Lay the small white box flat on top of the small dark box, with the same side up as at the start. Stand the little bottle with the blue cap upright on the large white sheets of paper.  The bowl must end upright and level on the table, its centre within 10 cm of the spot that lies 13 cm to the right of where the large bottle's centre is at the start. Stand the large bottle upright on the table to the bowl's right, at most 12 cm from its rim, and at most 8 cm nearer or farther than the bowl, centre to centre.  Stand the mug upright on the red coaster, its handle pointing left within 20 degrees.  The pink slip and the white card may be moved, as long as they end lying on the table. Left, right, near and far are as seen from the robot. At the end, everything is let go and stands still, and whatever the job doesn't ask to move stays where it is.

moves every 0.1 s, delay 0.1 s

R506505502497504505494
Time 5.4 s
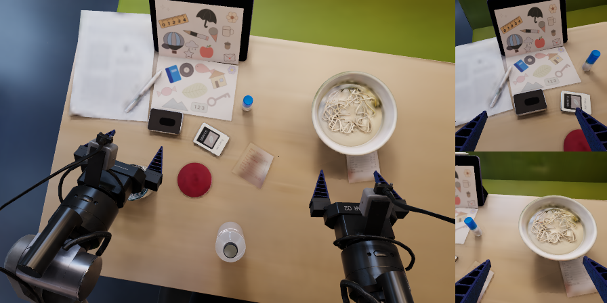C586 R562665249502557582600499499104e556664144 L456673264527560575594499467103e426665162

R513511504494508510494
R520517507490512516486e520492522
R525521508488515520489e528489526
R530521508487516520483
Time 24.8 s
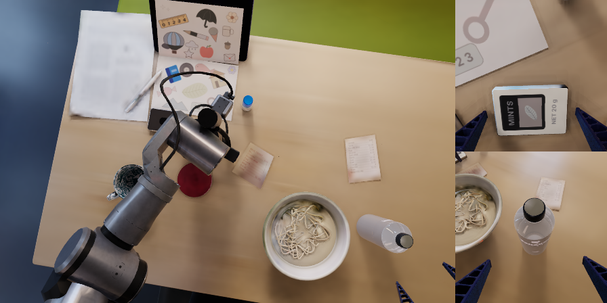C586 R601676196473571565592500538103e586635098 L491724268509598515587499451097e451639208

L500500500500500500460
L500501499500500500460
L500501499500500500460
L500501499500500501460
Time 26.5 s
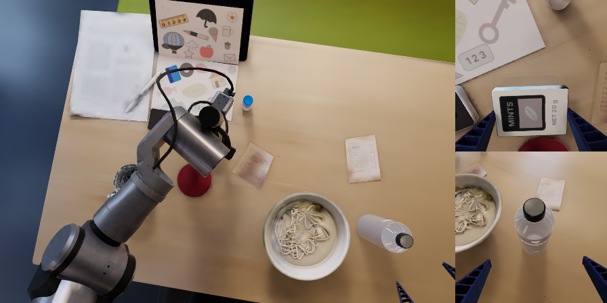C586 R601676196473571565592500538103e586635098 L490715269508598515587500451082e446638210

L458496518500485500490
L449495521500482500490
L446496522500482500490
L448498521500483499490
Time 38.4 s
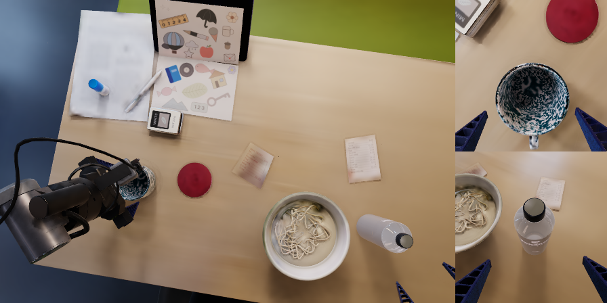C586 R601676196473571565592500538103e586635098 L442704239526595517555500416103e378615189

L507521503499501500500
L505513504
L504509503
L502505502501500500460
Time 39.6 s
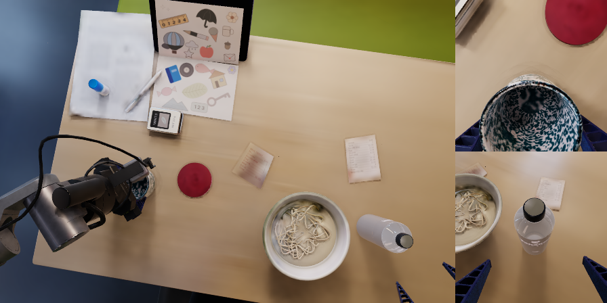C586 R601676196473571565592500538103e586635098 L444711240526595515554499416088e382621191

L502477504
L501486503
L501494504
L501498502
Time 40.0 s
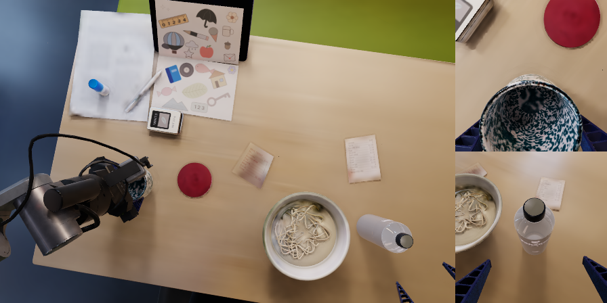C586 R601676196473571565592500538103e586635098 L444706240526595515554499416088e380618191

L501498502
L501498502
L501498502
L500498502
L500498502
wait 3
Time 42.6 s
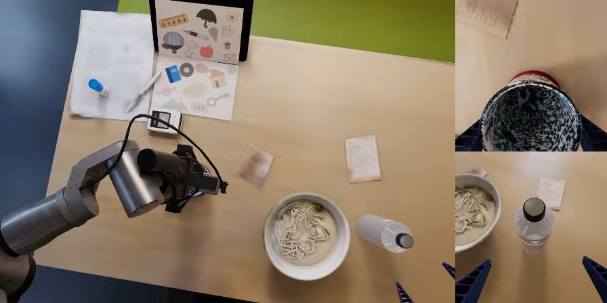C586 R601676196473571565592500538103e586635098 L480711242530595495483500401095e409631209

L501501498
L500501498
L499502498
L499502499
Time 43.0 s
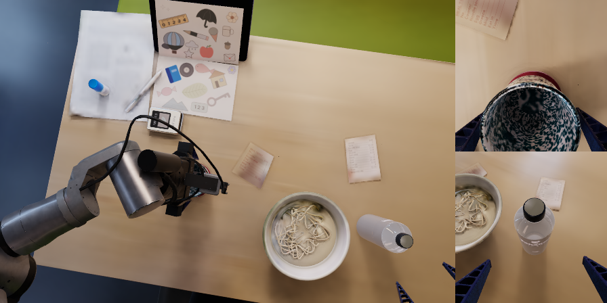C586 R601676196473571565592500538103e586635098 L481711242530595495483500401103e409631209

hold
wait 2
L496487501
L492474502
L489460505
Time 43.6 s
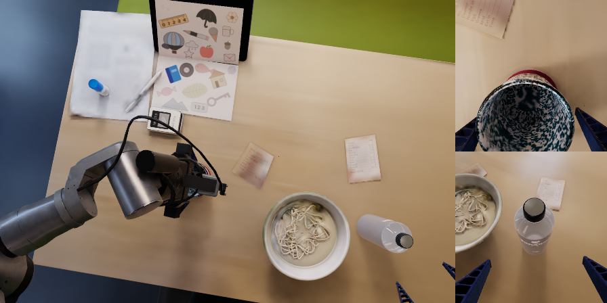C586 R601676196473571565592500538103e586635098 L479708241530595494483499401103e408630209

L487454505
L490462505
L493473504
L497486501
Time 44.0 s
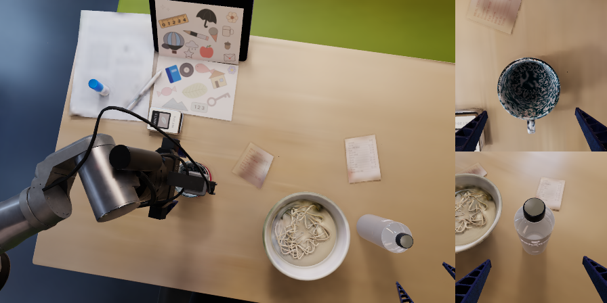C586 R601676196473571565592500538103e586635098 L475693242530595494483500401103e403623210

L499494502
L499498501
L499498501
hold
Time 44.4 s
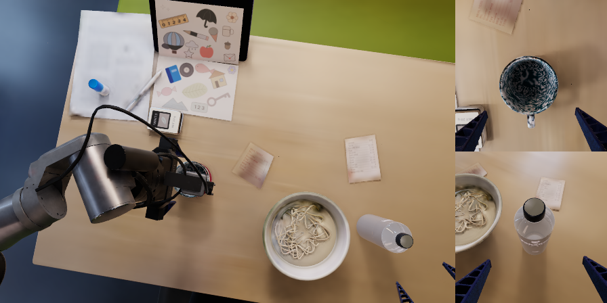C586 R601676196473571565592500538103e586635098 L474691242530595495483500401103e402622210

hold
hold
hold
hold
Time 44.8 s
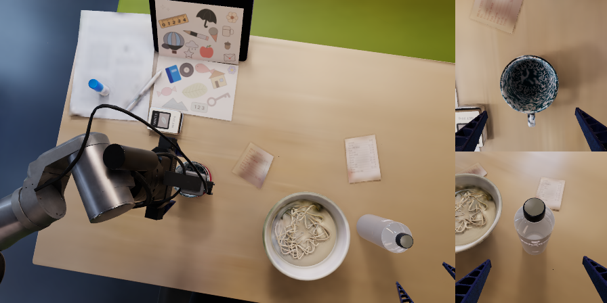C586 R601676196473571565592500538103e586635098 L474691243530595495483500401103e402621210

hold
hold
hold
hold
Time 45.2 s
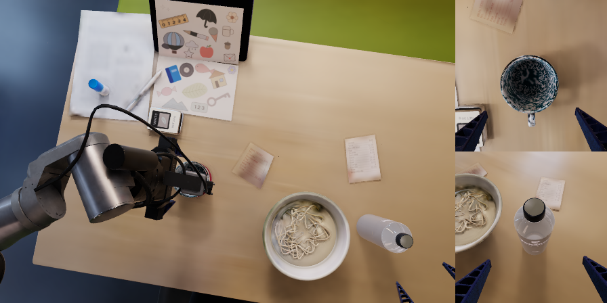C586 R601676196473571565592500538103e586635098 L474691243530595495483500401103e402621210

hold
hold
hold
hold
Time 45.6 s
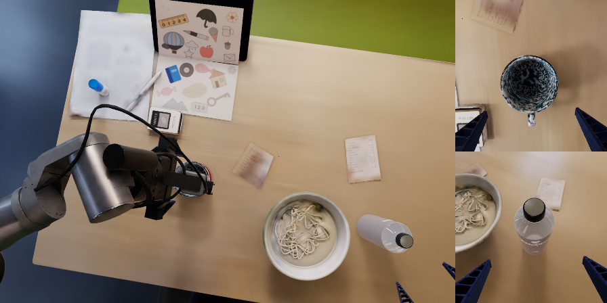C586 R601676196473571565592500538103e586635098 L474691243530595495483500401103e402621210

done
